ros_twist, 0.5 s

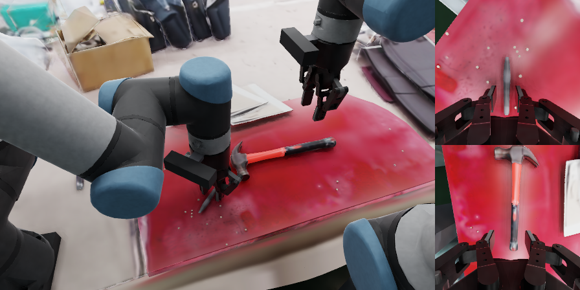R 298 -196 162, 0 0 -100, 96 28 0, 45. L 176 18 24, 0 0 -100, 47 88 0, 28. Camera -174 -13 534, 69 3 -72, 3 -100 -2

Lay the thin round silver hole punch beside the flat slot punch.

right_twist: {linear: {x: 0.000, y: 0.000, z: 0.000}, angular: {x: 0.00, y: 0.00, z: 0.00}}
right_gripper: {position: 0.045}
left_twist: {linear: {x: 0.000, y: 0.000, z: -0.001}, angular: {x: 0.00, y: 0.00, z: 0.00}}
left_gripper: {position: 0.025}
